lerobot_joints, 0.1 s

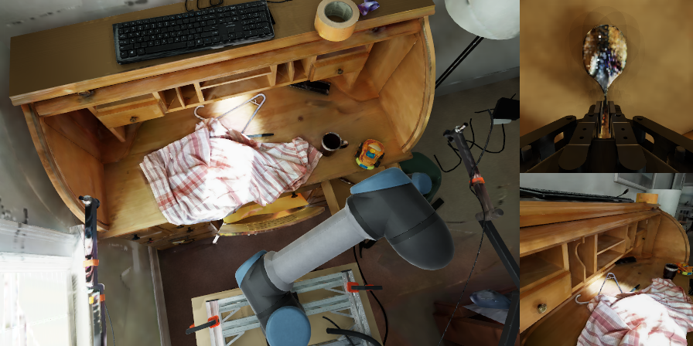R joints -254 -38 98 -138 -69 60, 375 -497 42, 29 29 -91, -70 72 0, 7. Camera 153 36 1260, 32 -9 -94, -26 -96 0
{"j1.pos": -254.0, "j2.pos": -37.6, "j3.pos": 97.8, "j4.pos": -138.5, "j5.pos": -68.9, "j6.pos": 59.7, "grip.pos": 9}

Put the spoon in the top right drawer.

{"j1.pos": -253.7, "j2.pos": -36.9, "j3.pos": 97.3, "j4.pos": -138.6, "j5.pos": -68.8, "j6.pos": 60.0, "grip.pos": 0}
